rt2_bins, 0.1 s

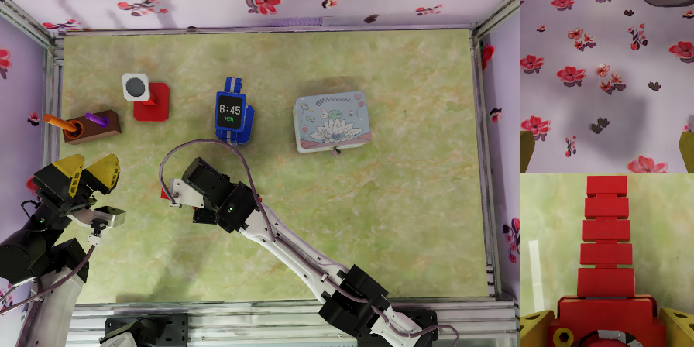R 326 167 49, 3 50 -87, 99 -12 -3, 66. L 387 297 303, 73 -66 17, 15 -9 -98, 92. Camera 307 20 862, 9 0 -100, -2 -100 0

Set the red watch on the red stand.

0 126 121 137 135 137 120 114 128 128 128 128 128 128 1
